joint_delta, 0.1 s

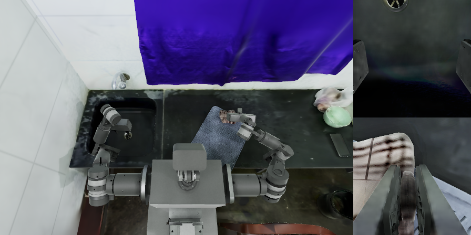R joints 148 -58 30 111 34 -96 -115, 488 -358 54, 58 -5 -81, -7 -100 1, 8. L joints -123 -74 114 -116 -41 135 -39, 371 401 34, -1 -3 -100, -10 -99 3, 63. Camera -122 36 1208, 46 1 -89, 0 -100 -1

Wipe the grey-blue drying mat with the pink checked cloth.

R483514504526498494506492 L485504502496477503512495
